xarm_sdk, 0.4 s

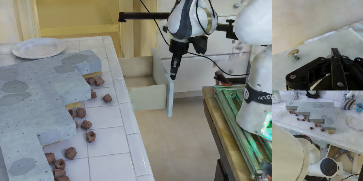R 226 -321 -79, 10 -4 -99, 27 96 -1, 0. Camera 449 866 569, -5 -86 -51, -100 6 0
arm.set_servo_cartesian([226.0, -320.7, -79.1, -179.7, 6.3, 164.2])
arm.set_gripper_position(0)

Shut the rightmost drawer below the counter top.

arm.set_servo_cartesian([293.4, -317.7, -85.3, -182.8, 18.5, 171.6])
